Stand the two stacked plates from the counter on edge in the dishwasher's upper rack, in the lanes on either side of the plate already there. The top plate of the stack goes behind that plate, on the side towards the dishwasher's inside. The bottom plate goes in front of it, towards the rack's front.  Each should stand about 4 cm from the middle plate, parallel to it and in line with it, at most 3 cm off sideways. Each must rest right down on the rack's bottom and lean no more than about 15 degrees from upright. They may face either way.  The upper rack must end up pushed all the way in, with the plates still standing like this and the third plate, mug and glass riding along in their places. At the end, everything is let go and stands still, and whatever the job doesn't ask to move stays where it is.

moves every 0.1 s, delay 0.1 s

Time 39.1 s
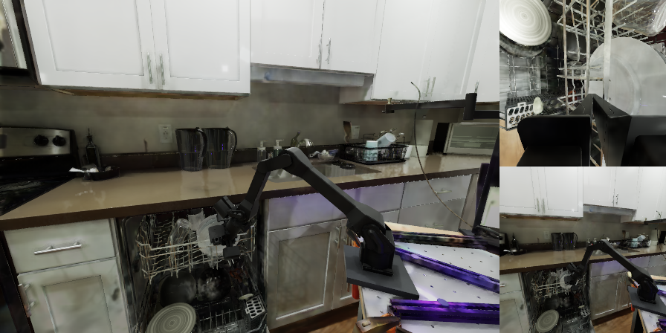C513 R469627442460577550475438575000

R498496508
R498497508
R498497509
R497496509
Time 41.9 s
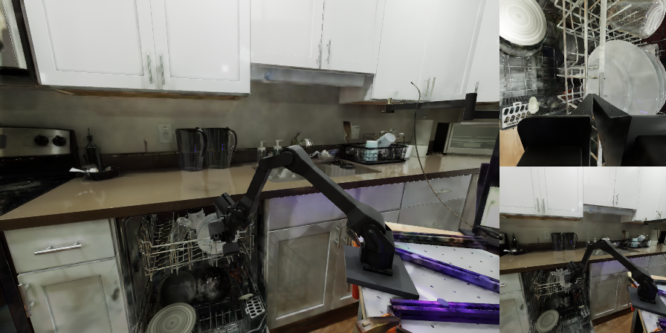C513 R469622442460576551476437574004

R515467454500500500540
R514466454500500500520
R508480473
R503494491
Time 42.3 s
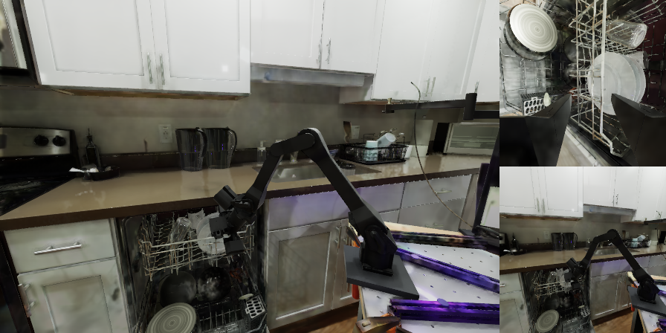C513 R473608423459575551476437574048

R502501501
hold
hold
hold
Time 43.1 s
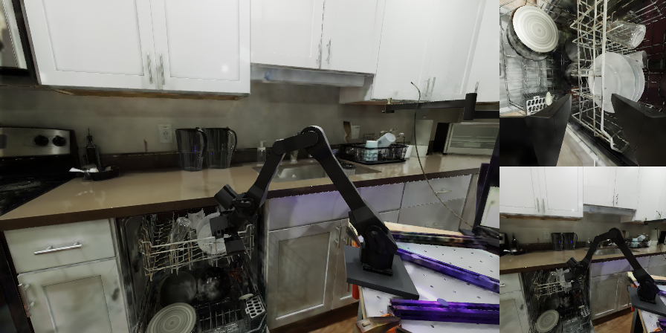C513 R474609424460575552476437574048

hold
hold
hold
hold
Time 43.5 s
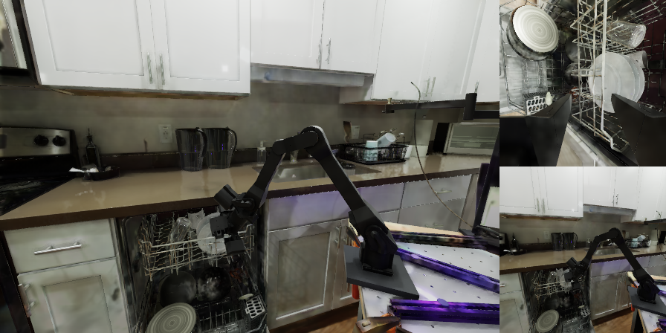C513 R474609424460576552476437574048

hold
hold
hold
hold
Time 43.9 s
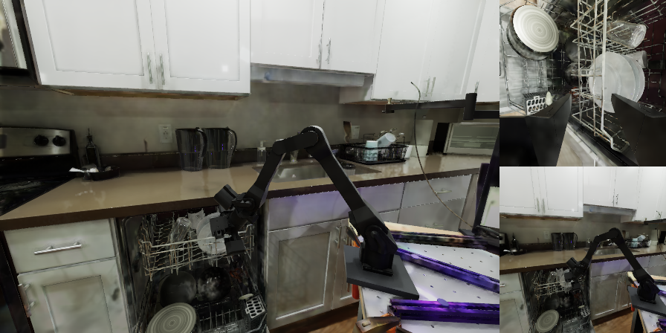C513 R474609424460576552476437574048

done
